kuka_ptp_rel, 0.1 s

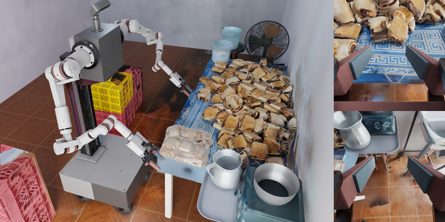R joints 114 -63 -71 -102 31 85 -10, 642 -532 308, 75 0 -66, 0 -100 0, 57. L joints -99 -31 166 -126 29 65 -95, 542 397 165, 74 0 -67, 0 -100 0, 60. Torso joints 629. Base. Head 0 52. Camera 1007 -1495 1324, -27 78 -56, 95 33 0

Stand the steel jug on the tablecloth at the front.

R: GRIP(58.2)
L: GRIP(60.7)
SET_base({forward 4.9, left 0.6, turn_left 0.02})
